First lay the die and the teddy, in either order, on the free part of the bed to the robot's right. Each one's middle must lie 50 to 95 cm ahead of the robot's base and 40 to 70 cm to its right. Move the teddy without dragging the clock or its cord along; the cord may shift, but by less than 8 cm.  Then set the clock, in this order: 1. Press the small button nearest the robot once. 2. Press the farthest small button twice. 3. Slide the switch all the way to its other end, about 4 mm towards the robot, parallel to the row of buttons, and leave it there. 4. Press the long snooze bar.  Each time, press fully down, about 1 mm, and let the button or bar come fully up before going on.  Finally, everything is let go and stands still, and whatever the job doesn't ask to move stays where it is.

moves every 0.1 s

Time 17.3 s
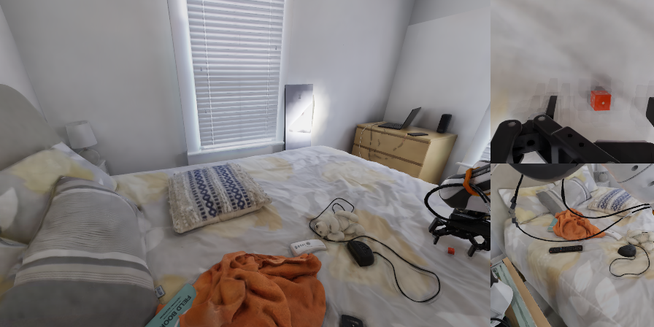C522 R687650387499600500421499561088e648522294

R499499498
R499500497
R500500497
R500500497
hold
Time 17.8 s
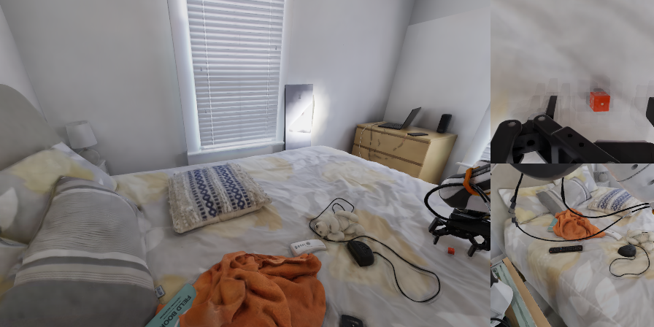C522 R687650387499600499421499561088e648522294

hold
hold
hold
hold
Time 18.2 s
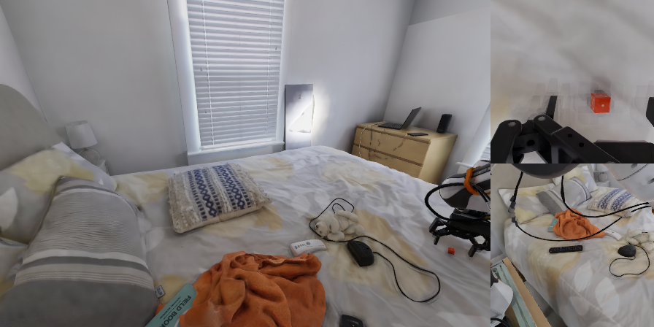C522 R687650387498600499421499561088e648521294

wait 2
R500491501
R500481501
R499464501
R498451500501501500500
R490439500500504500500
